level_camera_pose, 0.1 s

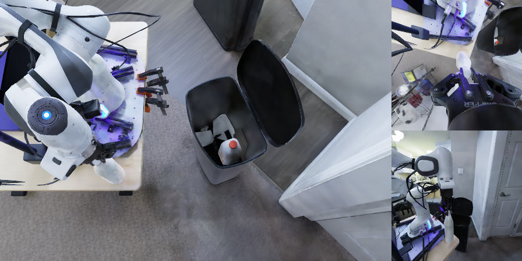R -274 907 196, -2 100 -1, 97 3 24, 26. Camera 1206, 0 96 30, 100 0 0
R431727299498600499597503524026

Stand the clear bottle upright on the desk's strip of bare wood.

R421728299500600499598500519000
